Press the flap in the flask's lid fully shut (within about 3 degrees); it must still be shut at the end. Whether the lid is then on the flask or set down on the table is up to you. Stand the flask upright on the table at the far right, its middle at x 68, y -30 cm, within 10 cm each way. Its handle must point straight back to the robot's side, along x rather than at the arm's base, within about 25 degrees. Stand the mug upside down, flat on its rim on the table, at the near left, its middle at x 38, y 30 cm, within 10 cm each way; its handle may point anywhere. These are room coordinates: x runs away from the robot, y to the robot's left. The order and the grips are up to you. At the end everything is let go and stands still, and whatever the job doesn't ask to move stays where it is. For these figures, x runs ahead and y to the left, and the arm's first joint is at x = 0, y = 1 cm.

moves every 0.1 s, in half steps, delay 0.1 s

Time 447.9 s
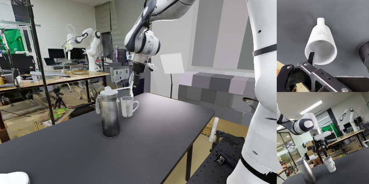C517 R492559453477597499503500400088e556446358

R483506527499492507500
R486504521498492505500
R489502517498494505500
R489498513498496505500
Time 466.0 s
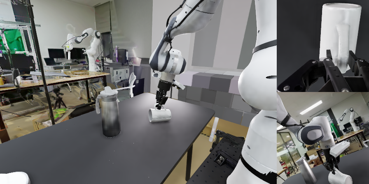C517 R531584442471595494517499402034e570444361

R499488480491494552500
R496492484490494555500
R494494489491496557500
R492496497493496551500
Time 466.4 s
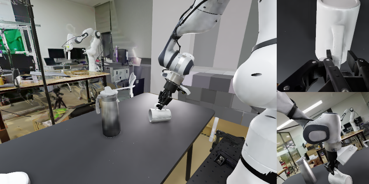C517 R531583439448585489518498402034e576445364

R492498502494498548500
R488498504496498540500
R488496504497498533500
R488492504500498525500
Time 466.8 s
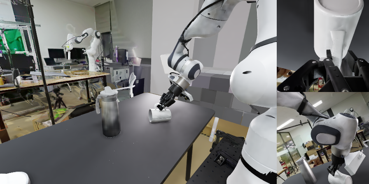C517 R531584439433573486518498402034e581448369

R488490504501498520500
R488488502502498517500
R489488501503498514500
R493488499502498512500
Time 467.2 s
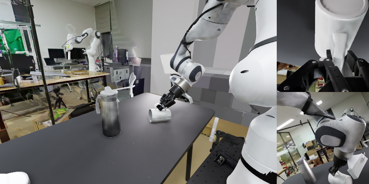C517 R531584440429569485519498402034e582449371

R496488500503498510500
R496490500503498510467
R498492501502500508467
R498494501500500504469
